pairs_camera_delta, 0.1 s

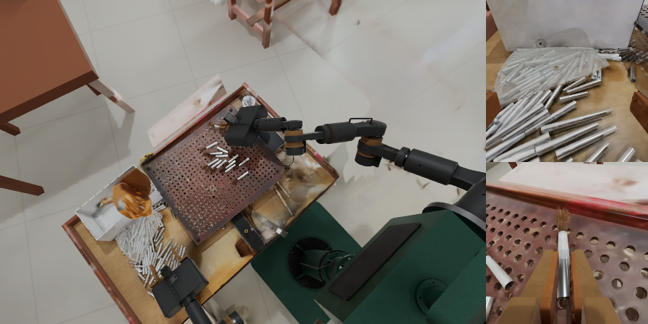R -69 -122 989, -76 -5 65, 40 -82 41, 6. L -248 304 892, -62 -58 53, 76 -63 20, 72. Camera 1016, 0 -26 -96

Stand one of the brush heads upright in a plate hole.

R: position x=+6 y=+6 z=-14 rotation rx=-16.3 ry=-0.4 rz=+13.6 grip=-5 | L: position x=+0 y=-1 z=-2
